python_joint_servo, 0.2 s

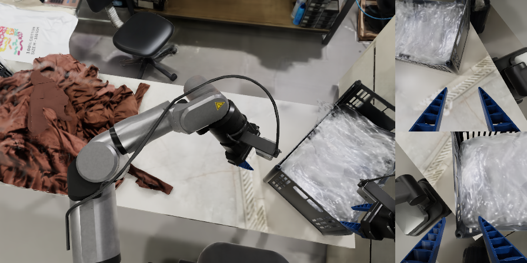R joints -80 -121 70 -110 -131 75 -132, 283 -358 216, 12 35 -93, 78 -61 -12, 55. L joints -107 44 -75 -70 -45 -72 -25, 393 -76 247, -17 -60 -78, -92 37 -8, 52. Camera 133 47 988, 40 7 -92, 17 -99 0
right.servo_j([-1.390, -2.119, 1.220, -1.928, -2.281, 1.303, -2.303])
right.gripper.move(0.055)
left.servo_j([-1.862, 0.759, -1.301, -1.225, -0.785, -1.260, -0.438])
left.gripper.move(0.052)

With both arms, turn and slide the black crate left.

right.servo_j([-1.388, -2.121, 1.226, -1.943, -2.280, 1.296, -2.303])
left.servo_j([-1.840, 0.673, -1.279, -1.143, -0.782, -1.255, -0.336])
